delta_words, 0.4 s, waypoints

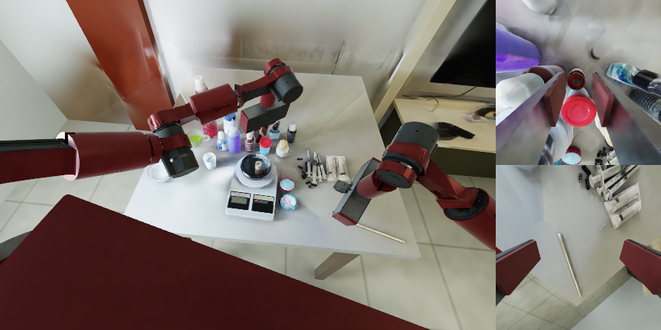R 285 604 311, 12 94 32, 57 -33 75, 92. L 48 640 600, -8 99 15, 86 0 51, 29. Base. Head 20 54. Camera 711, 0 81 58, 100 -1 0

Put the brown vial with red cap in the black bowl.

R right 0 tipaway 0 close 1 L left 2 down 16 tipaway 0 close 1 B500500500
